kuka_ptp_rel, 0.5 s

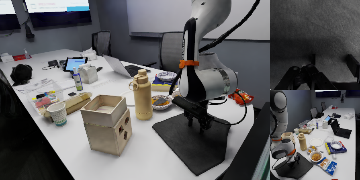R joints -10 41 15 -155 33 201 69, 329 -12 12, 4 -1 -100, 98 -20 4, 60. Camera 68 550 495, 69 -59 -42, -68 -73 -9

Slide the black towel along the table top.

PTP_REL {A1 5.22, A2 -0.44, A3 1.39, A4 0.61, A5 3.28, A6 0.13, A7 2.78}
GRIP(59.6)
